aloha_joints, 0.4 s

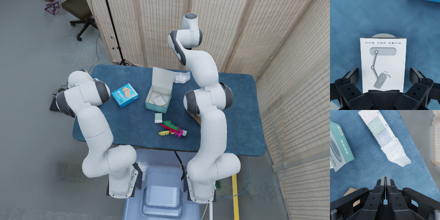R joints 13 38 -4 -64 3 102 -93, 728 -112 291, 0 0 -100, 84 -54 0, 1. L joints 21 33 8 -117 -7 147 31, 512 539 26, -3 0 -100, -68 -73 2, 85. Camera -180 -25 1255, 46 2 -89, 6 -100 0
[0.367, 0.571, 0.138, -2.033, -0.115, 2.570, 0.547, 1.00, 0.231, 0.668, -0.069, -1.118, 0.045, 1.785, -1.618, 0.01]

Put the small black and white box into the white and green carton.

[0.381, 0.586, 0.121, -2.038, -0.132, 2.617, 0.576, 1.00, 0.231, 0.668, -0.069, -1.118, 0.045, 1.785, -1.618, 0.00]
